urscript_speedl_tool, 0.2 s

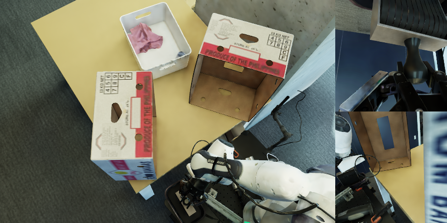R 86 1332 77, -45 64 -63, 82 1 -57, 33. Camera 1509, 1 93 36, 100 -1 0

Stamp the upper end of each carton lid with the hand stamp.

speedl(in_tool([-0.001, 0.000, -0.002, 0.00, 0.00, 0.00]), a=5)
rq_move(236)
